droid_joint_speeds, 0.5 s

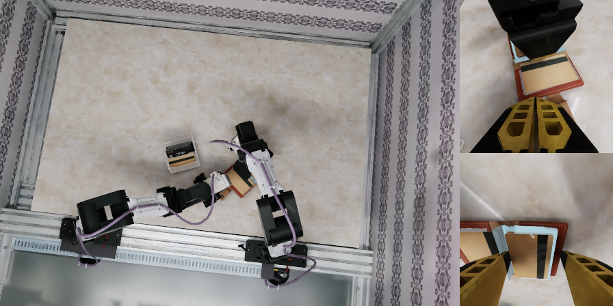R joints 21 103 62 -48 4 -30, 286 -202 22, 3 -6 -100, 78 -62 6, 71. L joints -64 113 47 24 -8 -7, 209 -104 12, 44 -62 -65, -82 -57 -1, 0. Camera 55 -150 1451, 18 2 -98, 11 -99 0

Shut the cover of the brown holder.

[0.00, 0.00, 0.00, 0.00, -0.01, 0.00, 0.25, 0.00, 0.00, 0.00, 0.00, 0.00, 0.00, 1.00]
